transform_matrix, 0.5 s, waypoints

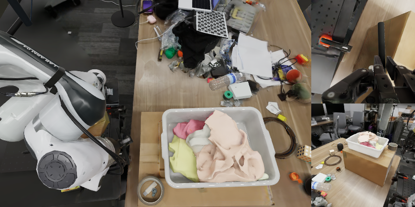R 251 -101 335, 19 37 -91, 88 35 33, 10. Camera 357 -295 1008, 3 46 -89, 100 -4 1
matrix: -0.443 0.876 0.192 0.251 0.860 0.354 0.368 -0.101 0.254 0.328 -0.910 0.335; gripper: 0.010

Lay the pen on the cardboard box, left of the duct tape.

matrix: -0.110 0.897 0.429 0.342 0.945 -0.039 0.325 -0.046 0.308 0.441 -0.843 0.318; gripper: 0.000
